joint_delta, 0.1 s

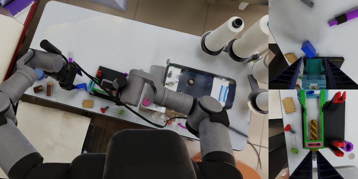R joints -54 -18 57 -92 -45 82 -90, 325 65 91, 9 30 -95, 95 -30 0, 11. L joints -62 61 -79 -70 103 58 1, 388 269 64, -5 -19 -98, 95 -30 1, 59. Camera 145 -1 1159, 18 0 -98, 0 -100 0

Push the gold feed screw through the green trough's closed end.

R486501513509492489508489 L500500500500500500500501
